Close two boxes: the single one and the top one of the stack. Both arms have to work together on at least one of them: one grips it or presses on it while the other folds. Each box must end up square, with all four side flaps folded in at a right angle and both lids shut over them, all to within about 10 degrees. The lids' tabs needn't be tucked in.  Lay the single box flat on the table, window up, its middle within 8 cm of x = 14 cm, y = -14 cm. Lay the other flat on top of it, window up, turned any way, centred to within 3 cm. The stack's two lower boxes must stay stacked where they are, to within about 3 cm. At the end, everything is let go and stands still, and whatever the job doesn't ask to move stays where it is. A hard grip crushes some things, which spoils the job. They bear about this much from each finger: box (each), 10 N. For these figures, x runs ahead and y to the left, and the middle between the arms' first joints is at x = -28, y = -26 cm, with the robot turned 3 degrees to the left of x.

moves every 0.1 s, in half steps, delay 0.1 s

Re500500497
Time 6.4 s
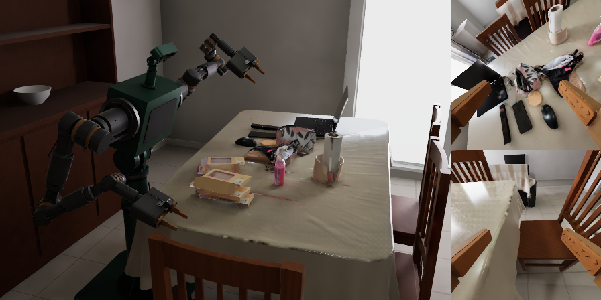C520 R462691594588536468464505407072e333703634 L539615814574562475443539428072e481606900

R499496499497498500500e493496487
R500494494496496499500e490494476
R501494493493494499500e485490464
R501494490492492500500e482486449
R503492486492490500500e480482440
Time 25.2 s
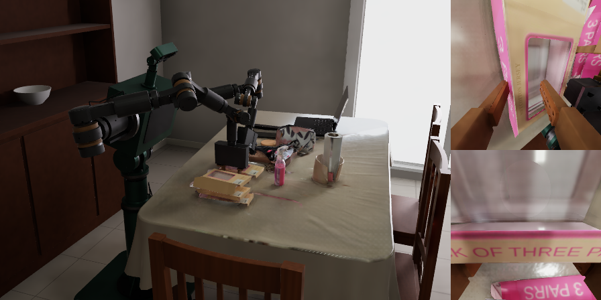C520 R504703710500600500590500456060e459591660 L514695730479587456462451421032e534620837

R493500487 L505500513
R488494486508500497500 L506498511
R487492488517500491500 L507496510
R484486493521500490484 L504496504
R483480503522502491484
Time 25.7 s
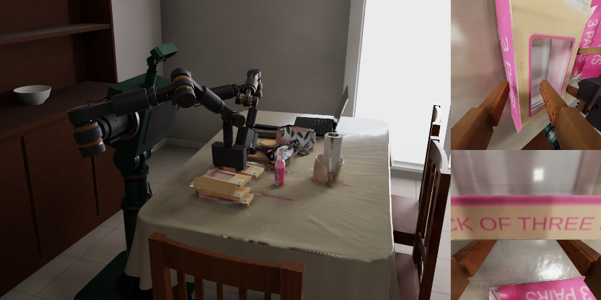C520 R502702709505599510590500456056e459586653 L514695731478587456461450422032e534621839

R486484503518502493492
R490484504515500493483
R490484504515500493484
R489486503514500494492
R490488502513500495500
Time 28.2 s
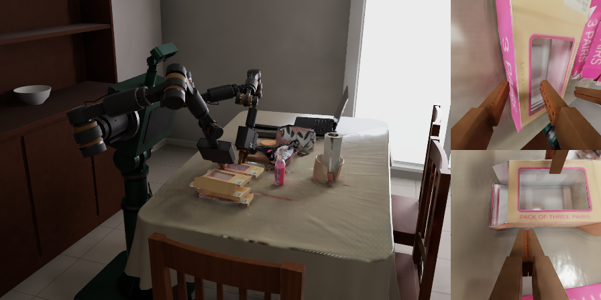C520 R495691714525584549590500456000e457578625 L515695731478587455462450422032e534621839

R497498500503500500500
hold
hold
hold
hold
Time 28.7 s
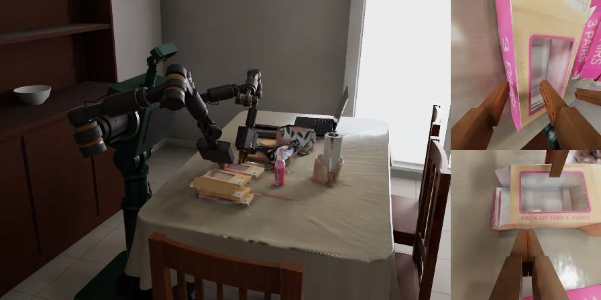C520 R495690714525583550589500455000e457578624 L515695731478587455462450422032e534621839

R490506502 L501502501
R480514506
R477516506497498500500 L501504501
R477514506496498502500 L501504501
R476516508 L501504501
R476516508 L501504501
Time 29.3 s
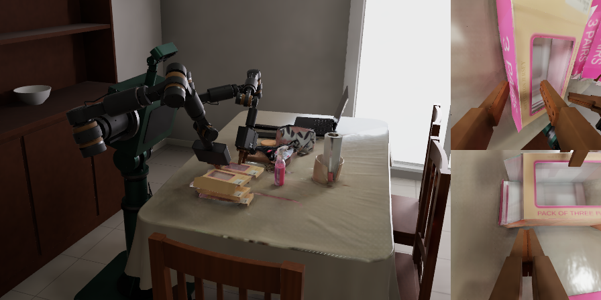C520 R490694715524583550590500456000e457577628 L515695731478587455461450422032e534621839

R477516506496500502500 L503504503
R483512503 L503502503500502500500
R485514507 L501502501
R485520510 L500504500
R485522510 L500504500
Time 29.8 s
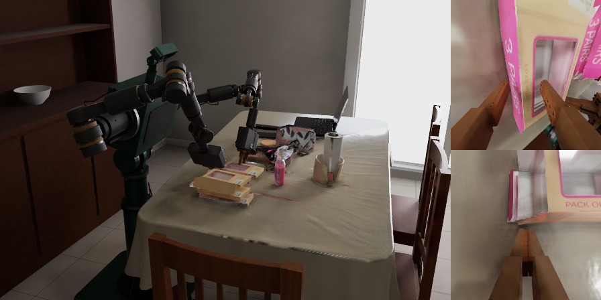C520 R486697717524584548590499456000e457577633 L515695732478587455461450423032e533622840

R489516509
R500508514
R510502521
R512500525
R507500518
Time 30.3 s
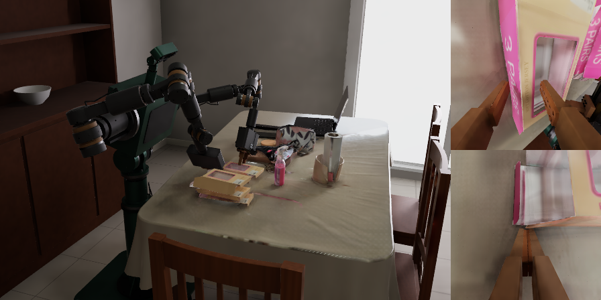C520 R484701721524585548590499456000e458579638 L515696732477587456461450423032e534622840

R514500511
R523500508
R527500509
R523500508
R514498503
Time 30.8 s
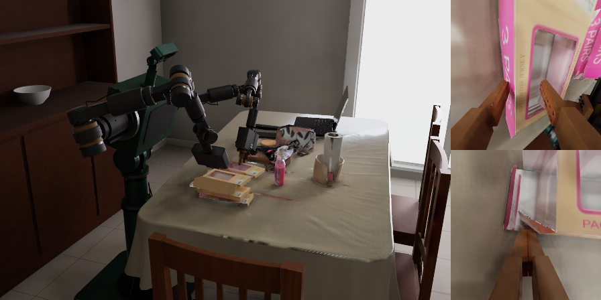C520 R490701724524585548590499456000e459581639 L515696732477587456461450423032e534622840

R508500497
R506500494
R504500496
R495498487
R487496479
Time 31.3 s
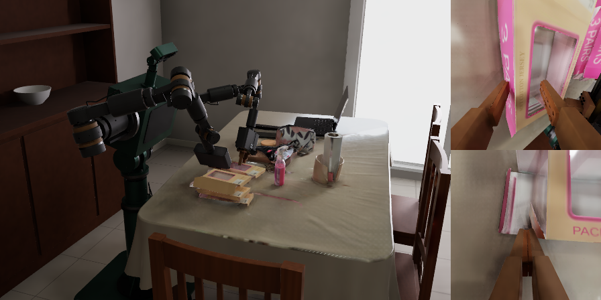C520 R491701723524585548590500456000e460582638 L515696732477587456461450423032e534622840

R485496478
R485496478
R485496478
R491498486
R507500487
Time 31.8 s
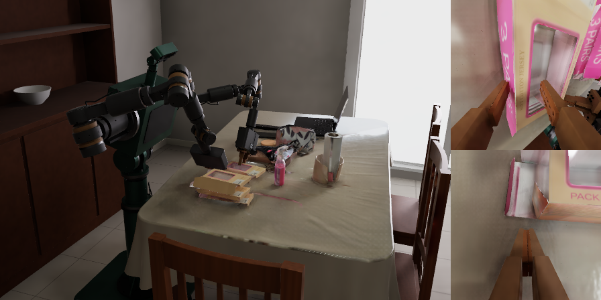C520 R488699718524584548590500456000e458580634 L515696732477587456461450423032e534622840

R517498483
R519498480
R521498481
R521498481
R518498484
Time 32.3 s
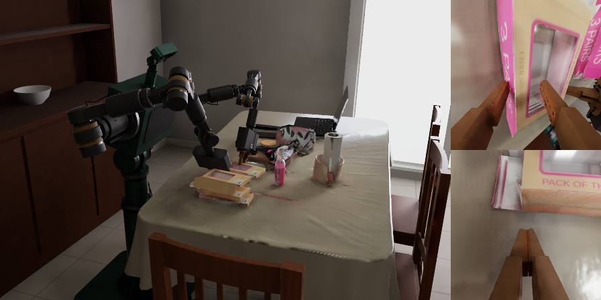C520 R491699713524585548590500456000e459581628 L515696732477587456461450423032e534622840

R520500485
R524500487
R525500488
R525500488
R524502487500502500500
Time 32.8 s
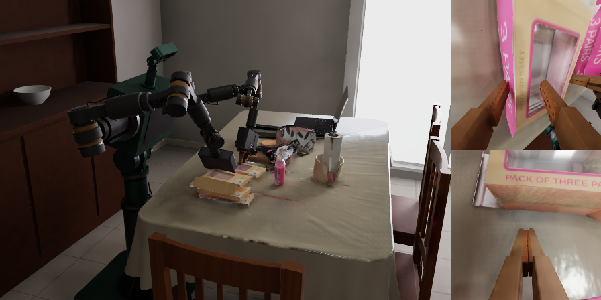C520 R497699709524585548590500456000e460584623 L515696732477587456461450423032e534622840

R525502485
R524502487
R524500487501502501500
R524500487
R525502488
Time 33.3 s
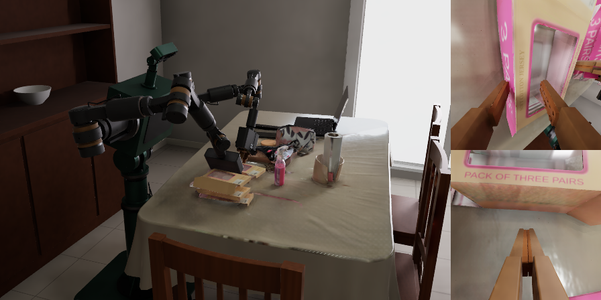C520 R504700705524585548589500455000e462587618 L515696732477587456461450423032e534622840

R525502488501502499500
R524500487
R524500487
R527502487500502500500
R525502485
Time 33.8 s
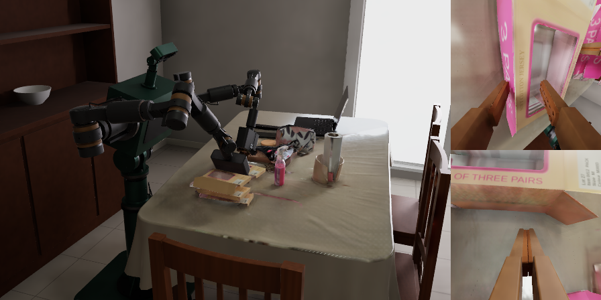C520 R510700702525584548589500454000e462591614 L515696732477587456461450423032e534622840

R524502487
R524504490
R524506492
R527506492501502499500
R527506492
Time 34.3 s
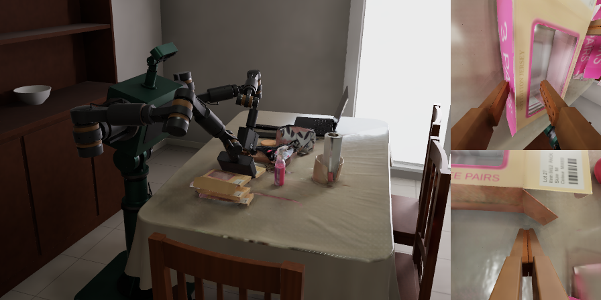C520 R517701699525584548588500453000e464595612 L515696732477587456461450423032e534622840

R523506494
R520508505507500496500
R519508515511500494500
R507506510507500498500
R506502514510500496500
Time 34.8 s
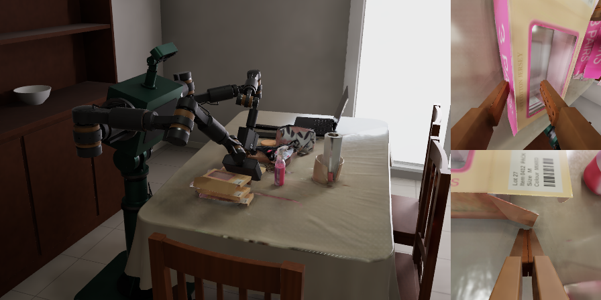C520 R522703700527581552588500453000e465602609 L515696732477587456461450423032e534622840

R510500524515500493500
R507500518513500495500
R496502518508500497500
R492500523510500496500
R491500527510500496500
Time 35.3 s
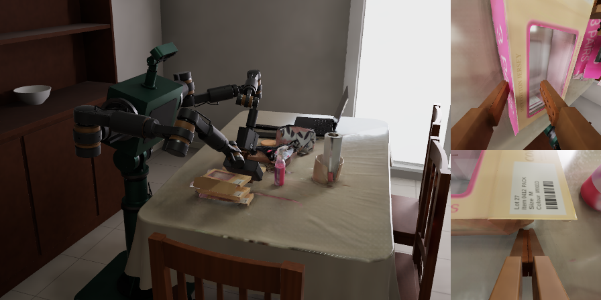C520 R524702705532574560588500453000e466609605 L515696732477587456461450423032e534622840

R491502521506500497500
R492500511
R492500506
R493500502
R496500499
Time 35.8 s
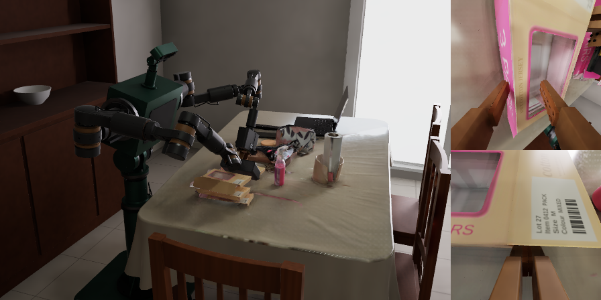C520 R522702709534571562588500453000e466611605 L515696732477587456461450423032e534622840

R500500486497500503500 L500496500
R502500474493500504500 L500492500
R505498472490502504500 L501488499
R505498472490502504500 L500488497
R504500484494500503500 L499494499
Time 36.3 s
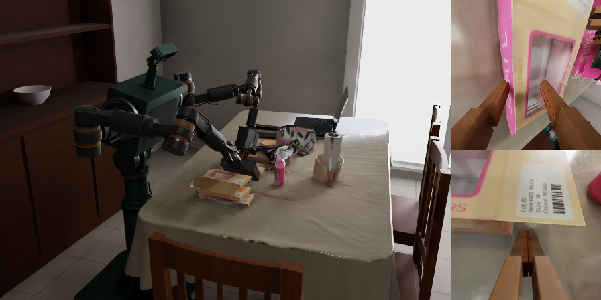C520 R522702704531575559588500453000e466607605 L515695732477587456461450423032e533622840

R496494493496500502500 L503492503494512492500
R486490492 L509488508487524485500
R484486490496500502500 L509488511487526485500
R483488489 L507488510487526485500
R483488489496500502500 L507486510487526485500
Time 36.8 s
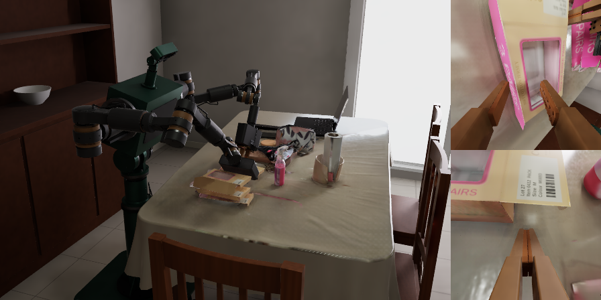C520 R519700701530578555588500453000e464601606 L517692733479585452443449435032e532622844

R481486490 L509488511488524483500
R487484502 L507494507488524483492
R490484513504500498500 L506498503487526485492
R492482517507500496500 L507498501487526485488
R489482517508500497500 L507500501487526485491
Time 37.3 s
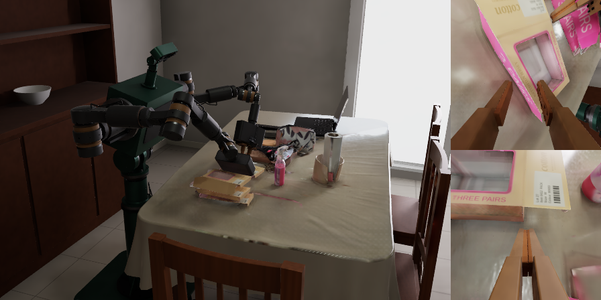C520 R516697701530578555588500453000e462596606 L518690735479583448423453457025e531625849

R490482516508500497500 L507500501487526485489
R492482514507500496500 L507500501487524485491
R490482516506500497500 L506500500487526485487
R490482516506500497500 L506500503488526486491
R496490510 L504500501494512492500
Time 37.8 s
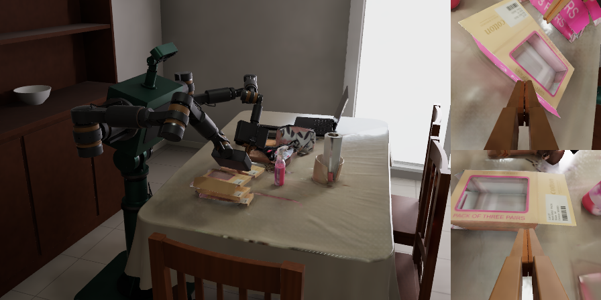C520 R513692705532573560588500453000e462596604 L520689735477579443409462485000e529630852

R499498513 L503500500494510492500
R499498518 L503500500491518489500
R499500518501500499500 L503500500493516490500
R500500517 L503500500493514493500
R499500516 L501500501491514492500
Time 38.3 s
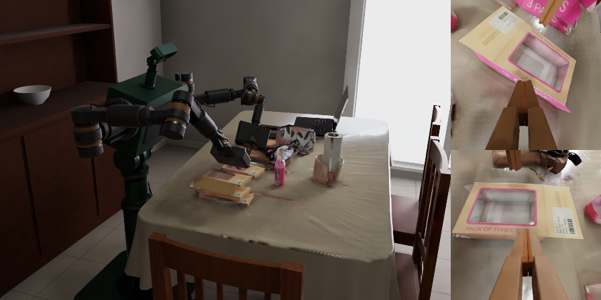C520 R512690710533571562588500453000e462595606 L521689735475576440404472503000e529632854

R500498514 L501500501494514492500
R500498511 L501500501496512493500
R499500507 L501500499496506496500
R499500507503500500500 L500500500497506497500
R500498508e503506500 L500500500496508496500
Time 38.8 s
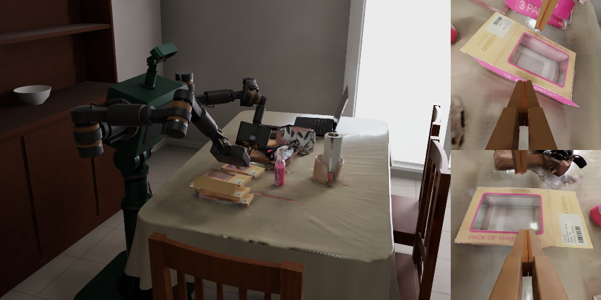C520 R512690713533571562588500453000e463595609 L522689735474575439404478515000e528634855

R500500508 L501498499494508494500
R500500508 L501500501497508494500
R500500508 L503500500498506496500
R502500507 L501500499497506497500
R500500506 L500500500497506497500
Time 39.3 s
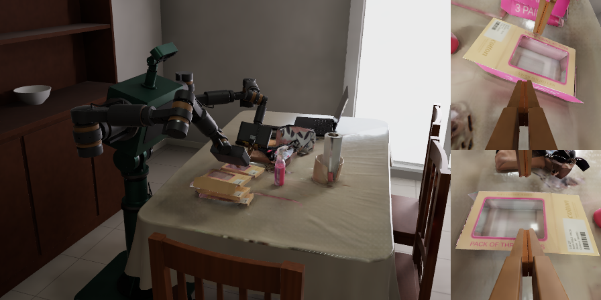C520 R512690716533570563588500453000e464596610 L522689735473574438404483522000e528635855

R499500504
R499502501500498500500 L500500500497504497500
R499502499 L500498500496508496500
R499504499500498500500 L500498500496508496500
R499504499 L501498499497508494500
